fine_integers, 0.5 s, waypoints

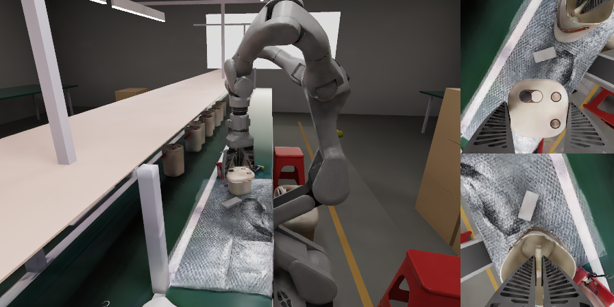R 320 -42 141, 0 0 -100, 93 -38 0, 11. L 294 214 215, 0 0 -100, -85 -53 0, 114. Camera 189 1217 665, 13 -93 -34, -99 -14 0
32043,-4181,14099,-26040,-17515,-55,1115,29427,21377,21515,27432,-15248,2,11366

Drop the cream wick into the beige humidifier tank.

31807,-4216,7373,-25984,-17547,-7,954,29433,21377,21480,27434,-15269,32,10942
